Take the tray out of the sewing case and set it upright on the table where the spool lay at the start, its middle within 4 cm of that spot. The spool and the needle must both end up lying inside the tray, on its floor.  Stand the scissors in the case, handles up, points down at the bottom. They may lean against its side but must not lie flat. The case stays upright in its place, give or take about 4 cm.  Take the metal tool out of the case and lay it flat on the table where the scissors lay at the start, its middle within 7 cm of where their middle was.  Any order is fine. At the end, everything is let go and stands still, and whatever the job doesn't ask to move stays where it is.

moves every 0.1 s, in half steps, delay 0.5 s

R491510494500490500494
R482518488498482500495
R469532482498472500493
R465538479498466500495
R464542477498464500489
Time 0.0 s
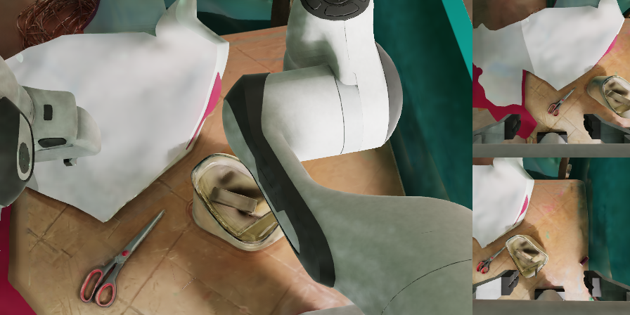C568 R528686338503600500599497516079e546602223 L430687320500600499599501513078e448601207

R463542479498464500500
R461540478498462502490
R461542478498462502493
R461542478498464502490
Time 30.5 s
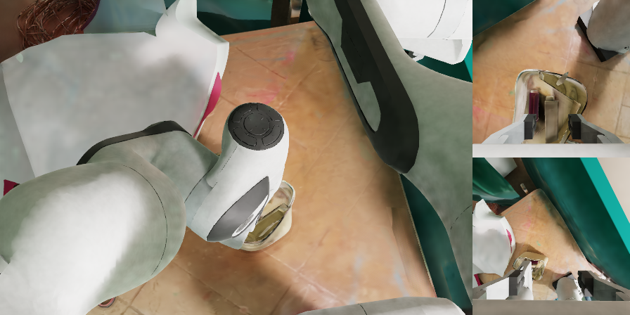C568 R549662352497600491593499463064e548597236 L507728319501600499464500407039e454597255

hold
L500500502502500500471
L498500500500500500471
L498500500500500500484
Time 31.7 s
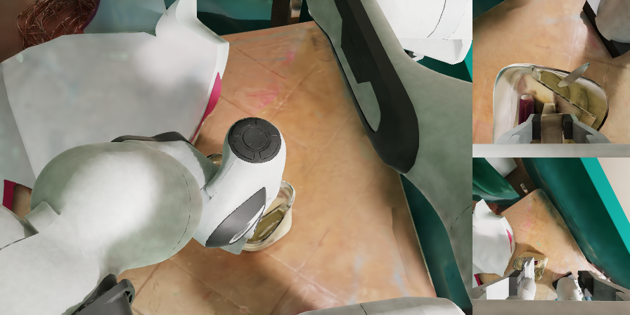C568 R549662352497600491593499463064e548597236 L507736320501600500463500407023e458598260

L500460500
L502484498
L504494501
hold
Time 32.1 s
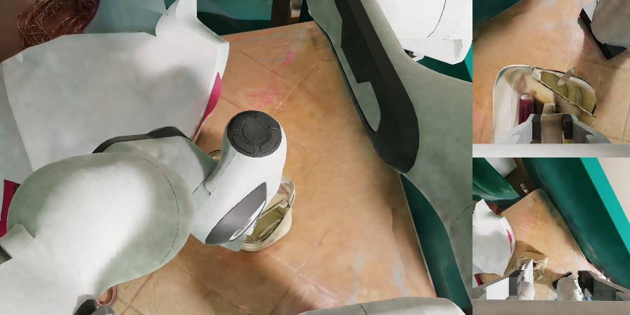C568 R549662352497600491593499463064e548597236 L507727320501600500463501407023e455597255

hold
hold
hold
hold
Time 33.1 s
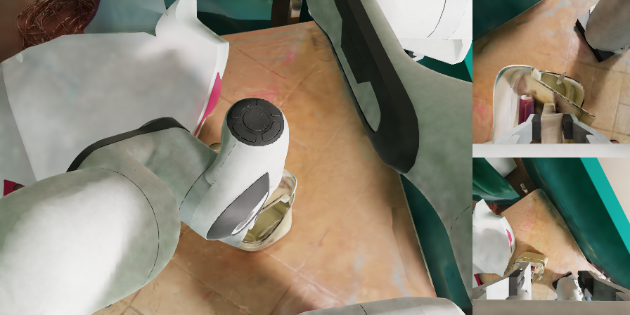C568 R549662352497600491593499463064e548597236 L507722320501600500463500407023e452595250

R448454494506486501500 L524464511500464502490
R466470497504490501500 L515478505500478502490
R468472496504490501500 L518482503500478500490
R460466496504488501500 L519482506500468500490
R462468497504490501500 L519482506502478500490
R462468495504490499500 L522484504500478502490
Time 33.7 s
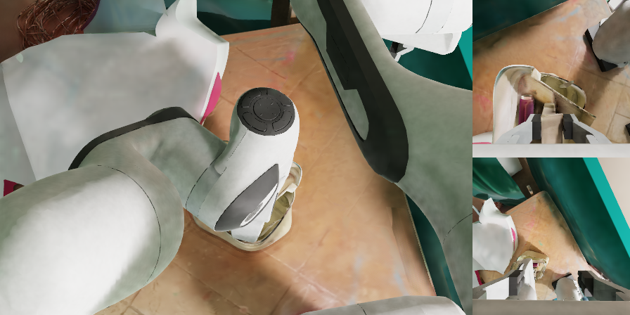C568 R541656352499600494595499470064e548598235 L511717322500600500483500401023e452595249

R462466499504486499500 L521488506500466502490
R453460499504488499500 L531484508500460502490
R466470496502492500500 L533484506502462502490
R490492498 L530490504502462502490
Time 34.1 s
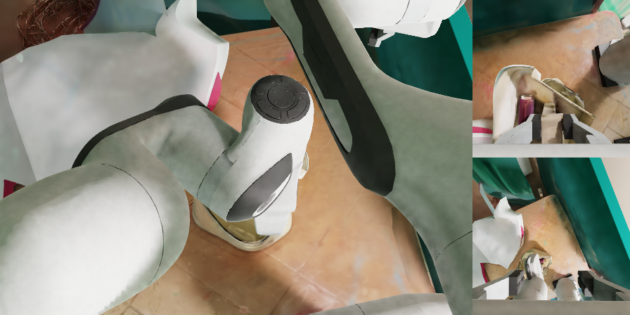C568 R534649351500600497597499478064e548598234 L515713323500600499499499400023e452595249

R496498499 L529492506500462502490
L529494506500462502490
L531494506502460502490
L532498502502462502490
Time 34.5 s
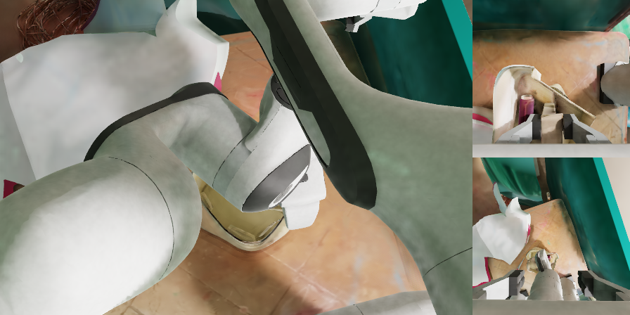C568 R527643351501600500599499485064e548598233 L521710324500600499526499404023e454596251

L532500502502462502490
L532504504500462502490
L529504506502462502490
L529506506502460502490
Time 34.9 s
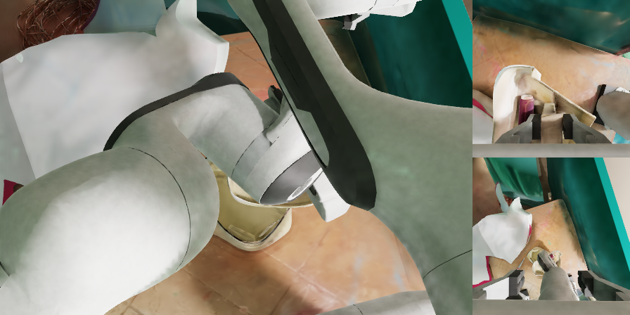C568 R526642351501600500599499486064e548598233 L527709325500600499553499415023e456597253

L532506504502460500490
L532510502500462500490
L532512504502462500490
L532516504502462502490
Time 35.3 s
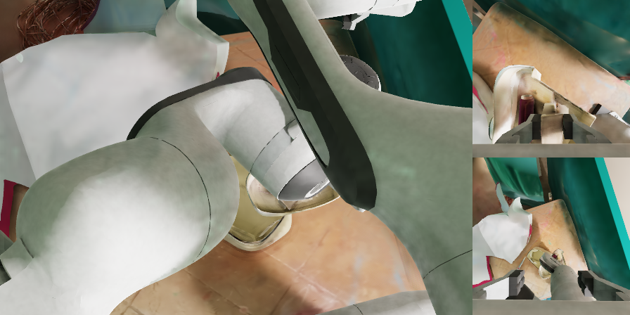C568 R526642351501600500599499486064e548598233 L534709326500600498575499434023e459598257

L533518506502462502490
L531520506502462502490
L529522506502462500490
L532526504502462500490
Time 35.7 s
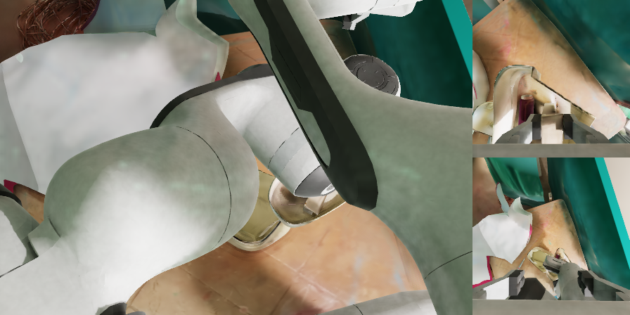C568 R526642351501600500599499486064e548598233 L540711326500600498591499459023e462600261

L532528504502462500490
L531530508502462502490
L531530506502460502490
L531534506502460502490
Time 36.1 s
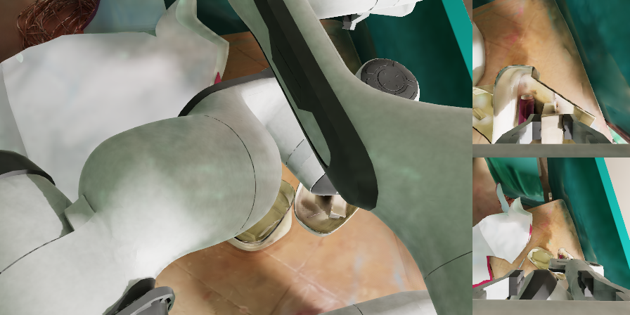C568 R526642351501600500599499486064e548598233 L547715327500600498599500487023e467603266

L532536504504462501490
L529538506504462501490
L529538506502462502490
L529540506502462502490
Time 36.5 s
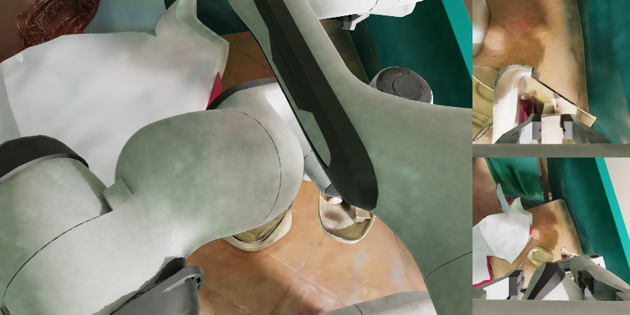C568 R526642351501600500599499486064e548598233 L553721328500600497599500516023e472606270

L531540506502462502490
L530542504504462501490
L527542505502462500490
L526542505502462500490
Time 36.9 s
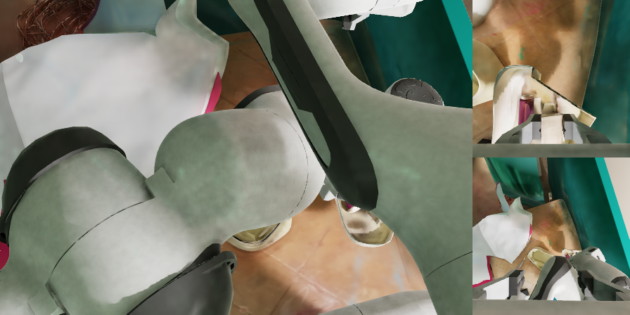C568 R526642351501600500599499486064e548598233 L559729328500600498590501544023e479611274

L524542505502460500490
L522542504504460501490
L518544501502462502490
L509524504502480502490
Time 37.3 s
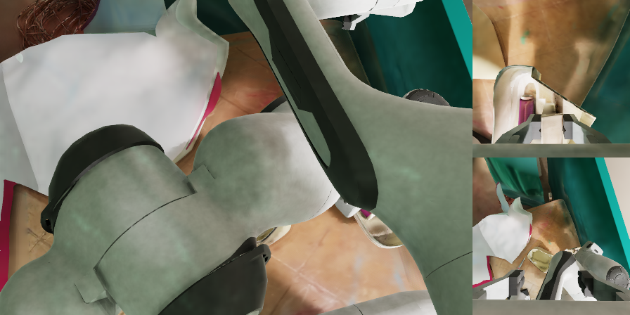C568 R526642351501600500599499486064e548598233 L565738329500600498574501568023e486618277

L507520503502490500490
L506518503502492500490
L506528501502492500490
L508526502502494500490
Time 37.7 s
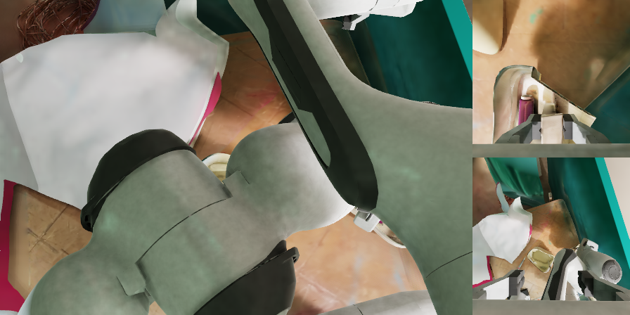C568 R526642351501600500599499486064e548598233 L569747329499600499551501586023e491623278

L504512501
L502508502
L504510503
L504516501
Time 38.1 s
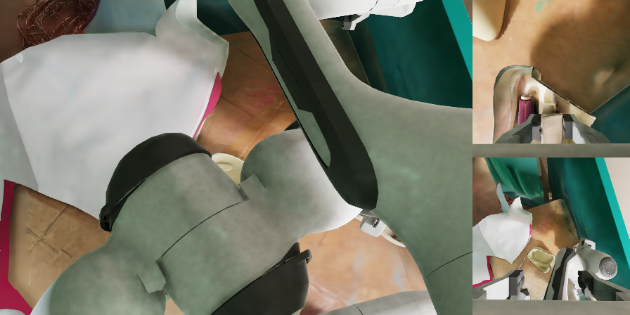C568 R526642351501600500599499486064e548598233 L570752330499600499545502589023e494627279

L504516501
L504512501
L502504502
hold
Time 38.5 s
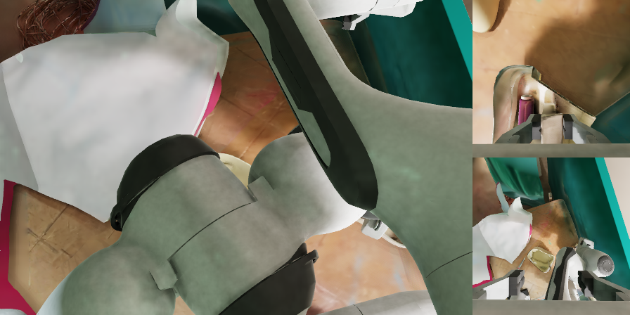C568 R526642351501600500599499486064e548598233 L571755330499600499544501590023e496629279

hold
hold
L500502500502498500514
L500502500502498500512
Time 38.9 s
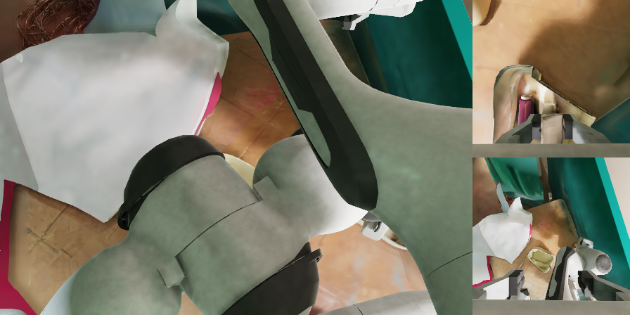C568 R526642351501600500599499486064e548598233 L572757330499600499544501590023e497631280

L500502500500500500511
hold
hold
hold
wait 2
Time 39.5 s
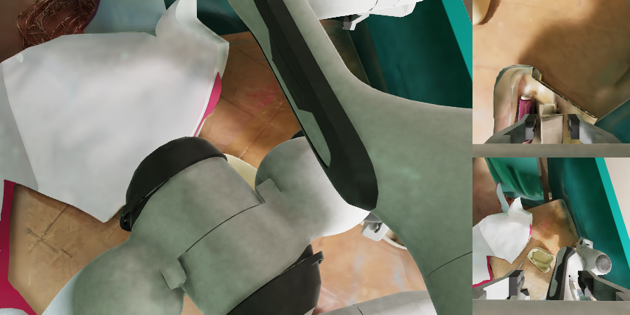C568 R526642351501600500599499486064e548598233 L571757330499600500544501590037e497631280

L498474500
L498450500
L491416496495498493500
L483404495490496488500
L457414492486494479500
L443426489485494475500
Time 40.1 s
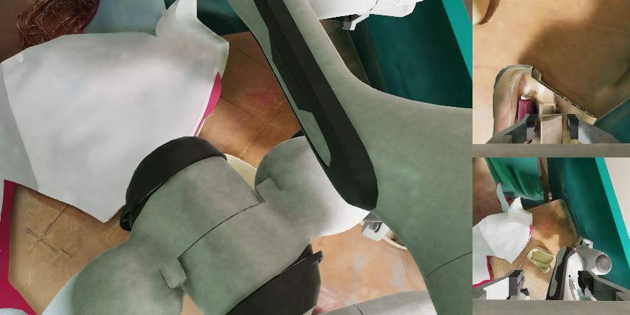C568 R526642351501600500599499486064e548598233 L572756330499600500544501590034e496629279

L438448484487496473500
L444458485490496478500
L450464484492494480500
L450466486492494480500
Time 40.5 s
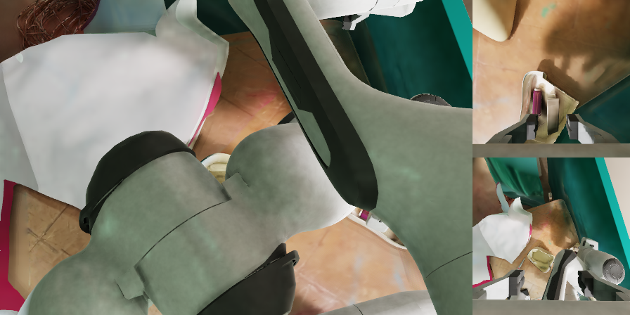C568 R526642351501600500599499486064e548598233 L569737330507600494541503591034e487619277

L443470487492496478500
L441472487492496478500
L442476485492494478496
L442476483492496480500
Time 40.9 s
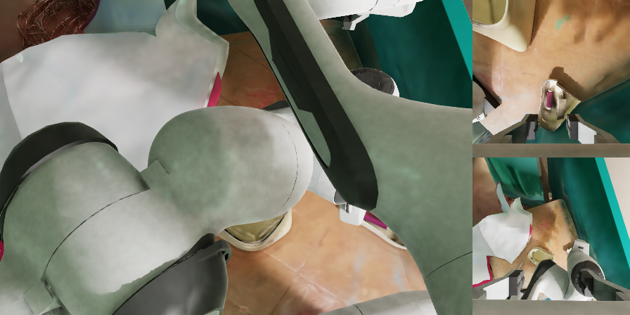C568 R526642351501600500599499486064e548598233 L557727327524596486538504592034e473608273

L440482484490496478500
L438486486490494478500
L438490484492494476500
L441492480492494476500
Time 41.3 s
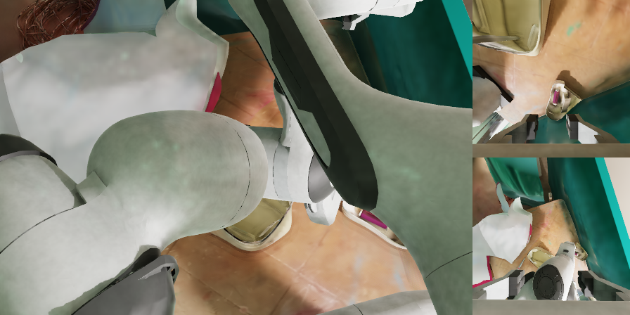C568 R526642351501600500599499486064e548598233 L545721325539590482535504594033e464602268

L441496480491494472500
L436500482492492470500
L439508480496492469500
L447512478497492471500
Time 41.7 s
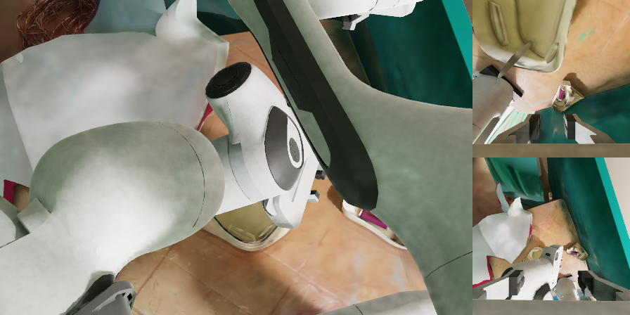C568 R526642351501600500599499486064e548598233 L532718322554581478532505595029e457599261

L469510484498494481500
L476510489499496485500
L479510492501496486500
L474514489501494486500
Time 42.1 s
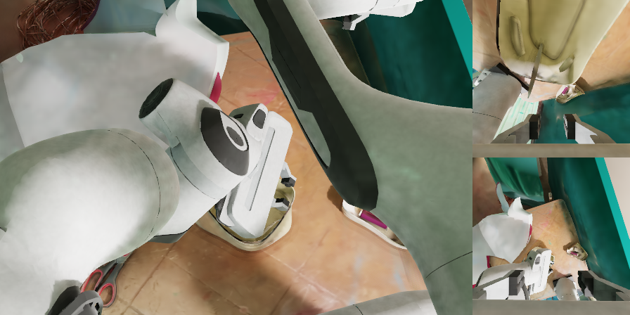C568 R526642351501600500599499486064e548598233 L520718318571567477528504596029e453597257

L477512492500496490500
L487508493500498492500
L489508494499498494500
L487510493499496494500
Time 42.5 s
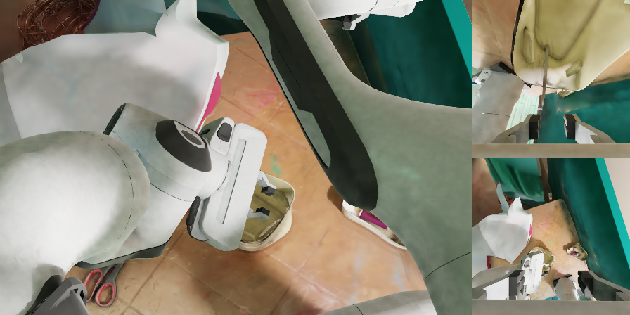C568 R526642351501600500599499486064e548598233 L514719315580556479525501597029e451597257

L489508494499498494500
L489510496500498492500
L490508498
L494506499
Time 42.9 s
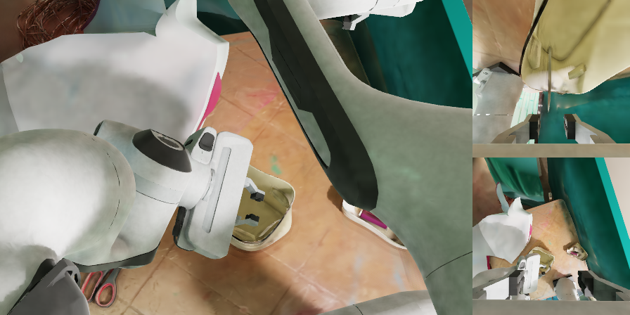C568 R526642351501600500599499486064e548598233 L510721313584551481522499597029e450597259

hold
hold
hold
L511506496
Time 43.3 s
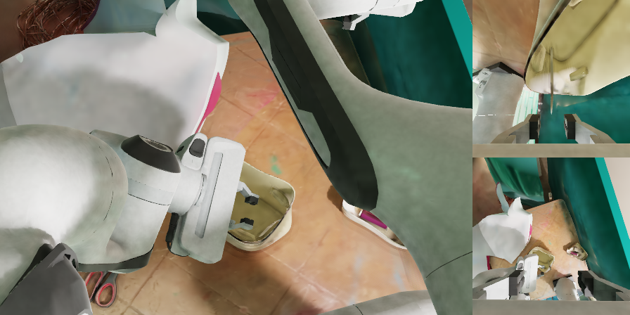C568 R526642351501600500599499486064e548598233 L508723313587547483521498598029e449597260

L521512496498500502500
L538522495
L544528496
L544526494
L538524495
L527516497
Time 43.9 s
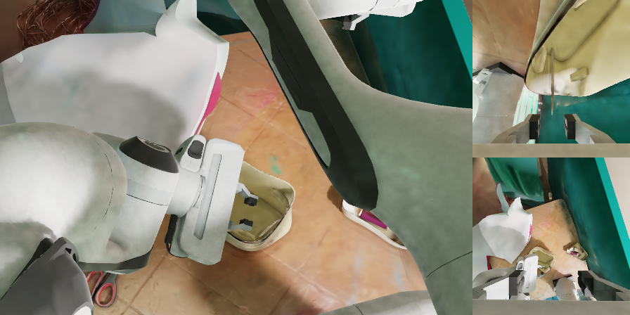C568 R526642351501600500599499486064e548598233 L510723312587547482521499598029e450598262

L519514498
L508508500
L502504500
hold
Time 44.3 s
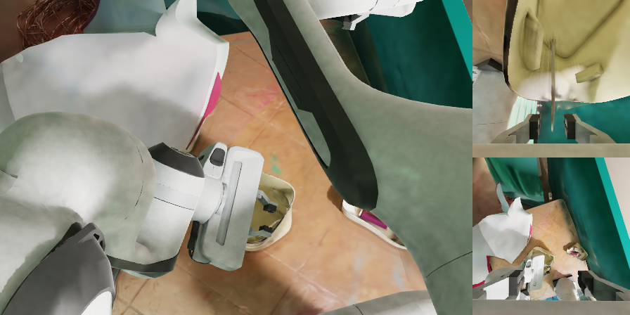C568 R526642351501600500599499486064e548598233 L519728311587547482521499598029e453600267

hold
L500502502498500502471
L500502502498500502471
L500502500500500502485
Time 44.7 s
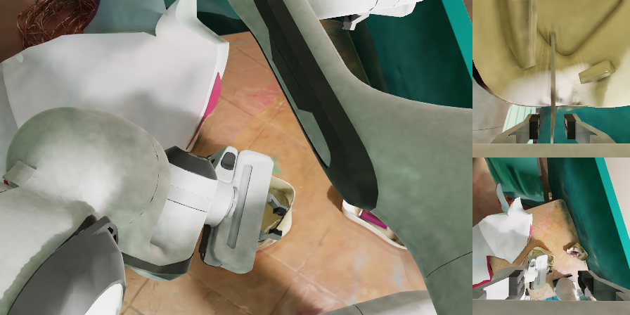C568 R526642351501600500599499486064e548598233 L521730310587547482521499598029e455601269

hold
hold
hold
L502478500
